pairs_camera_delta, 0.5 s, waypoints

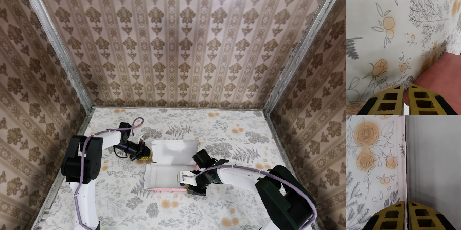R 72 338 817, -50 61 62, 2 -70 71, 1. L -121 214 927, 74 47 48, 67 -50 -55, 0. Camera 856, 0 -67 -74

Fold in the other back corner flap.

R: position x=+0 y=-1 z=+0 rotation rx=-1.3 ry=+0.2 rz=-0.1 grip=-1
